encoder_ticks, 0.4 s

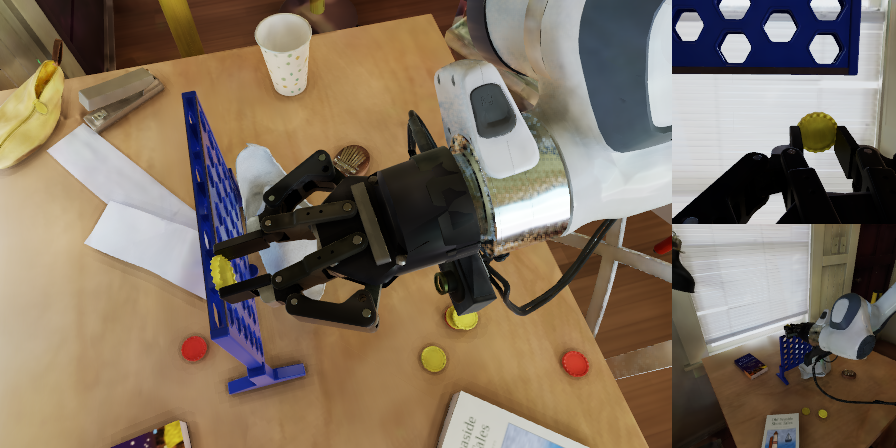R joints -14 13 19 -128 -134 128 149, 695 -47 294, 86 -48 -19, 48 87 -1, 30. Camera 714 81 587, -30 -32 -90, -73 68 -1
1887,2197,2270,587,521,3508,3740,30

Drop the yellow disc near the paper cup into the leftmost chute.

1885,2251,2265,633,508,3506,3745,0
